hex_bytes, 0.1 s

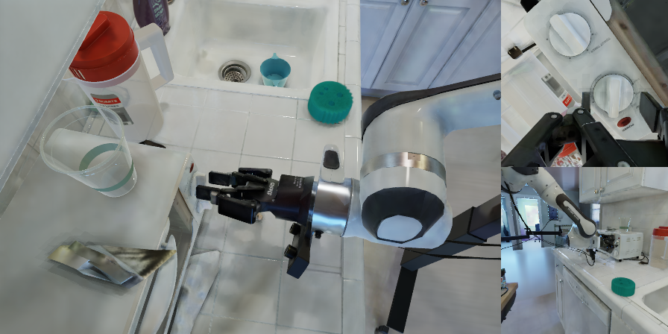R -68 476 215, -97 12 22, -24 -62 -75, 52. Camera 824, 0 89 46, 100 0 0

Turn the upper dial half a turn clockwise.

800800800800800800DD3
